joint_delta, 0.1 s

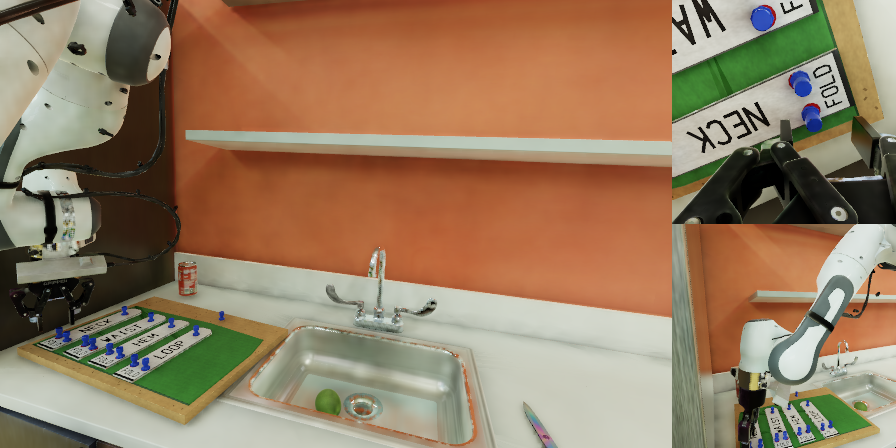R joints -1 31 42 -127 -37 153 4, 400 409 170, 4 12 -99, -89 45 2, 46. Camera -78 -368 532, 95 28 -16, 29 -96 5

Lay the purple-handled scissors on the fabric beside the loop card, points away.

R400409573436575490448518
